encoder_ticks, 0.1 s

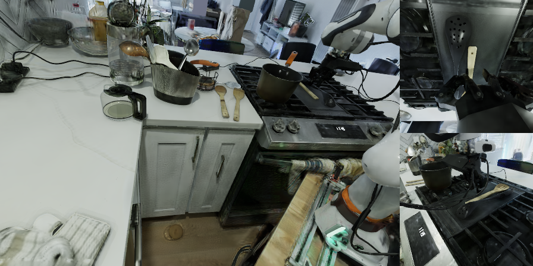R joints -37 20 -26 -101 15 127 -30, 354 -577 84, 13 -10 -99, 64 77 1, 43. Camera 225 620 447, 43 -65 -63, -74 -65 16
1629,2270,1758,893,2223,3490,1710,43

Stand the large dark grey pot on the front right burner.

1691,2200,1753,933,2119,3370,1794,42
